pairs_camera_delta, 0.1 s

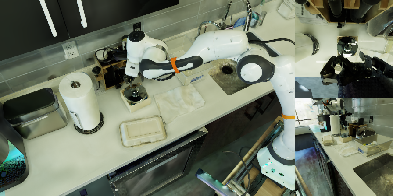R -59 -83 1286, -4 51 86, 87 -40 28, 67. Camera 1164, 0 -59 -81

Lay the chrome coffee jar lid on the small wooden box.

position x=+6 y=+2 z=-7 rotation rx=-2.0 ry=+0.5 rz=-0.1 grip=-1
